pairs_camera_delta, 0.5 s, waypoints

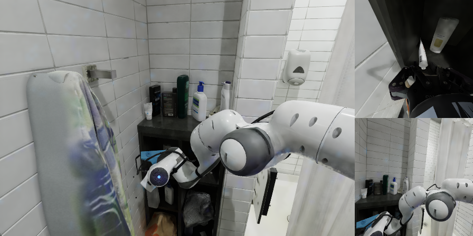R -110 284 995, -12 19 97, 99 -4 13, 53. Camera 663, 0 -92 -38

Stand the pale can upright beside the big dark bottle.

position x=+0 y=-32 z=-74 rotation rx=+12.8 ry=+6.6 rz=+2.7 grip=+17
